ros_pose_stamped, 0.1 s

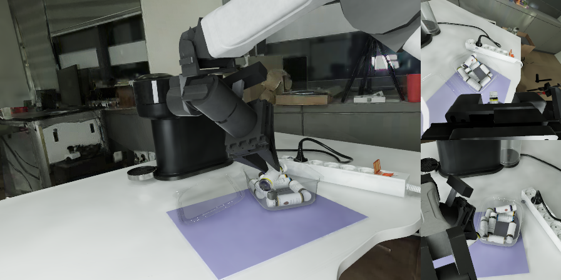R 461 -5 121, 14 -76 -64, -86 -41 30, 19. Camera 71 313 294, 87 -45 -22, -47 -88 -9
pose: {position: {x: 0.4610, y: -0.0045, z: 0.1205}, orientation: {x: 0.796, y: -0.432, z: 0.266, w: 0.330}}
gripper: {position: 0.0193}

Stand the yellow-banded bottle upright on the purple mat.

pose: {position: {x: 0.4374, y: 0.0323, z: 0.1169}, orientation: {x: 0.745, y: -0.545, z: 0.263, w: 0.282}}
gripper: {position: 0.0076}
